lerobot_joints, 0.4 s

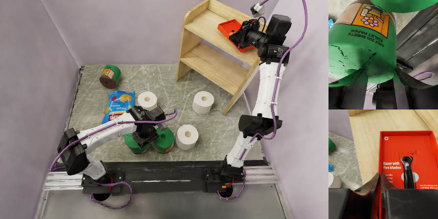R joints -12 111 142 -47 -38 -7, 494 -300 473, 86 46 -21, 47 -88 -5, 2. L joints -56 87 73 -73 -3 1, 139 118 150, 7 -1 -100, -84 -54 -5, 39. Camera -164 27 976, 51 -4 -86, -3 -100 2
{"right_j1.pos": -11.7, "right_j2.pos": 111.3, "right_j3.pos": 142.5, "right_j4.pos": -47.3, "right_j5.pos": -38.5, "right_j6.pos": -7.2, "right_grip.pos": 3, "left_j1.pos": -55.8, "left_j2.pos": 87.1, "left_j3.pos": 72.7, "left_j4.pos": -73.5, "left_j5.pos": -3.1, "left_j6.pos": 1.0, "left_grip.pos": 46}

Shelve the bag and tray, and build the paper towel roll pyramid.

{"right_j1.pos": -12.5, "right_j2.pos": 111.3, "right_j3.pos": 143.0, "right_j4.pos": -44.2, "right_j5.pos": -40.9, "right_j6.pos": -7.7, "right_grip.pos": 0, "left_j1.pos": -55.1, "left_j2.pos": 90.6, "left_j3.pos": 71.7, "left_j4.pos": -69.5, "left_j5.pos": -2.5, "left_j6.pos": 3.4, "left_grip.pos": 25}
